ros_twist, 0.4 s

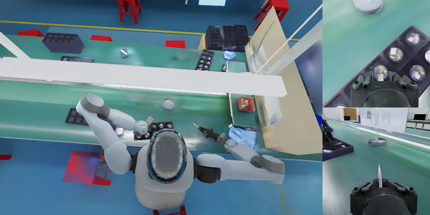R 350 -298 9, 55 72 -42, 80 -60 1, 9. L 319 102 23, 30 -22 -93, -59 -81 0, 41. Camera -34 18 1237, 41 2 -91, 8 -100 1

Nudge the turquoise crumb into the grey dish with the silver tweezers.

right_twist: {linear: {x: 0.000, y: 0.000, z: -0.001}, angular: {x: 0.00, y: 0.00, z: 0.00}}
right_gripper: {position: 0.000}
left_twist: {linear: {x: 0.000, y: 0.000, z: 0.000}, angular: {x: 0.00, y: 0.00, z: 0.00}}
left_gripper: {position: 0.031}
